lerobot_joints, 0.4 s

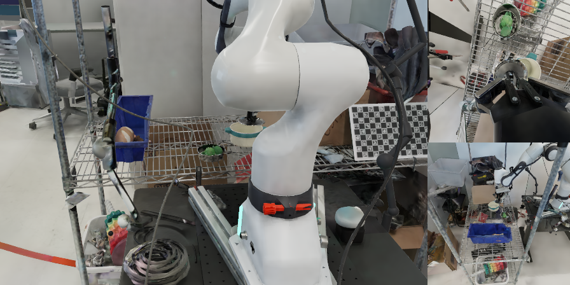R joints 1 38 -7 -101 9 138 56, 658 -55 118, 0 4 -100, 92 38 1, 17. Camera -600 164 568, 92 -6 -40, -7 -100 0
{"j1.pos": 1.2, "j2.pos": 37.9, "j3.pos": -7.0, "j4.pos": -101.3, "j5.pos": 9.3, "j6.pos": 137.9, "j7.pos": 56.3, "grip.pos": 19}

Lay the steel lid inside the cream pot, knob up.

{"j1.pos": 2.5, "j2.pos": 50.7, "j3.pos": -8.1, "j4.pos": -81.9, "j5.pos": 8.2, "j6.pos": 131.3, "j7.pos": 60.4, "grip.pos": 0}
